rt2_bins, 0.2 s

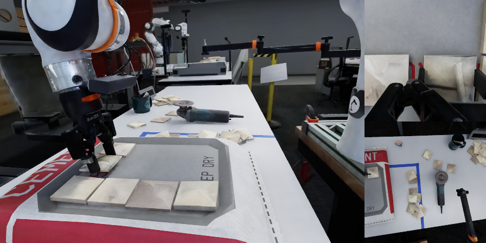R 580 124 91, -18 2 -98, -6 100 3, 67. Camera 307 488 310, 22 -92 -31, -97 -22 -6

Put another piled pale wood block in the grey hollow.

0 128 128 128 128 128 128 116
